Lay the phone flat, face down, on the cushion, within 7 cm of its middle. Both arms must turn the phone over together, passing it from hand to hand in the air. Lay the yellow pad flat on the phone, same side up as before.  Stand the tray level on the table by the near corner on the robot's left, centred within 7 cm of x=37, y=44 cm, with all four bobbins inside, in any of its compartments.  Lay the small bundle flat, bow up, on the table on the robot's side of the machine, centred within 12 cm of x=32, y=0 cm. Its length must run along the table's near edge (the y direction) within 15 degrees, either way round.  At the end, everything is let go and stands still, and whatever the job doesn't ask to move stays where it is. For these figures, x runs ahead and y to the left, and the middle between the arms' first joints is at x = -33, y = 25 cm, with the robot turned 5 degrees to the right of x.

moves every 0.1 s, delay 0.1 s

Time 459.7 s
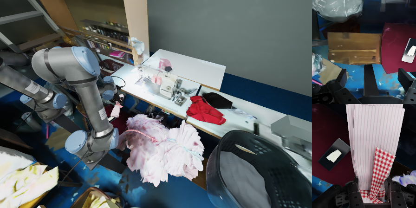C552 R408719419500600499600500506042 L311682461500600500588500452087

R521467526500479500490
R521467526500479500490
R522470523500479500490
R523472521501478500490
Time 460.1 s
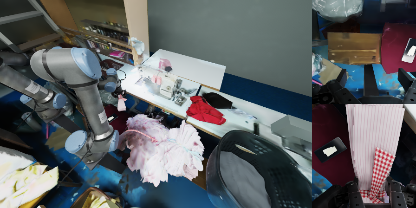C552 R417706429500600499593501536042 L311682461500600500588500452087

R525476518500478500490
R526478516500478500490
R528480514500479500490
R527481513501479500490
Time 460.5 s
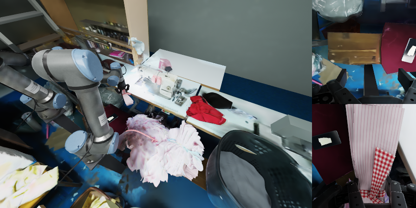C552 R425698435500600499582501558042 L311682461500600500588500452087

R528480513501479500490
R527481512500478500490
R526481512500479500490
R525483512500480500490
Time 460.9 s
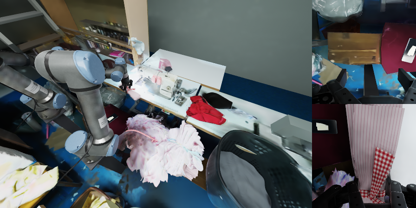C552 R435691439500600500563500578042 L311682461500600500588500452087

R519487509500486500490
R514491506500490500490
R506496502500496500490
R503499501
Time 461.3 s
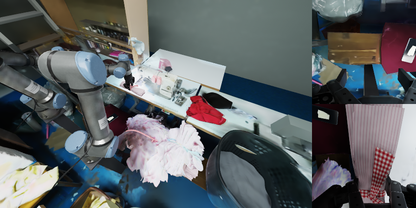C552 R442687442500600500548500588042 L311682461500600500588500452087

hold
hold
R513515510
R545550526
R574584536
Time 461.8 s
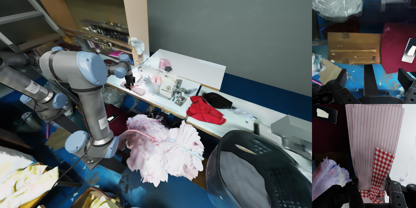C552 R445690445500600500548500588042 L311682461500600500588500452087

R572583528
R539547513
R511513503
hold
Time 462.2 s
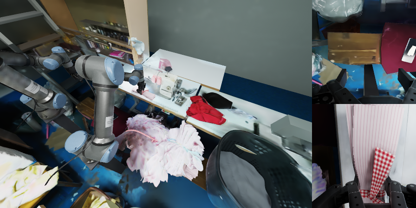C552 R465714453500600500548500588042 L311682461500600500588500452087

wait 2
R500500500
R500501500
R500502500
R500503500
R499504499
R499505499
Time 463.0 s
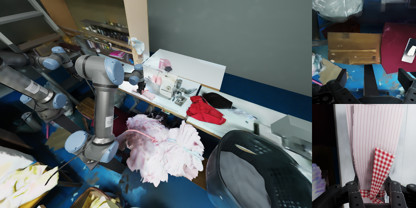C552 R465714453500600500548500588042 L311682461500600500588500452087

R499505499
R500506499
R500505499
R500505499
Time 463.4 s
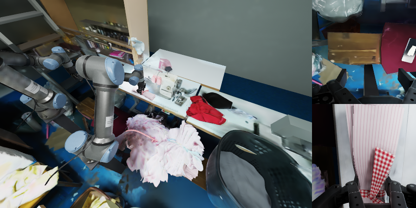C552 R465715453500600500548500588042 L311682461500600500588500452087

R500504499
R500505499
R500500500
hold
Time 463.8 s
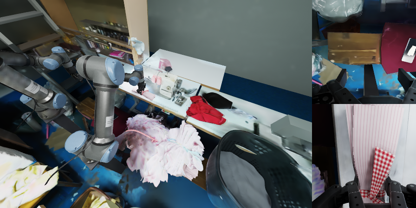C552 R465715453500600500548500588042 L311682461500600500588500452087

hold
hold
hold
R500501500500500500524
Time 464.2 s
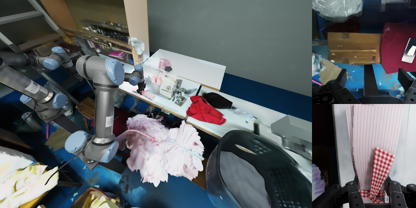C552 R465715453500600500548500588042 L311682461500600500588500452087

R500501500500500500524
R500501500500500500524
R500501500500500500517
R500493500500500500505
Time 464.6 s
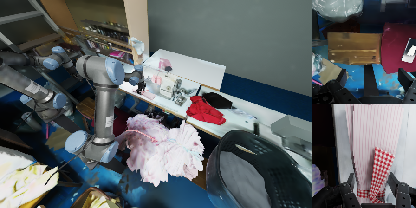C552 R465715453500600500548500588066 L311682461500600500588500452087

R500486500
R502470497500501500500
R505458494501502500500
R514454484502507500500
